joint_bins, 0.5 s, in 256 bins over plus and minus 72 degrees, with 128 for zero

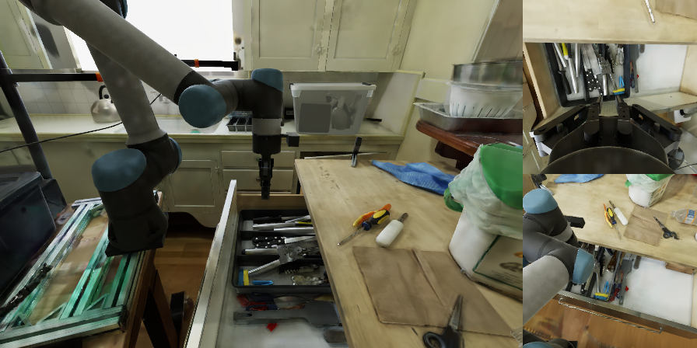R joints -204 -101 135 -125 -101 -7, 357 -65 66, -5 -18 -98, -30 -93 19, 28. Camera 212 -550 383, 23 85 -46, 97 -25 1

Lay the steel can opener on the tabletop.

128 148 135 100 128 127 83
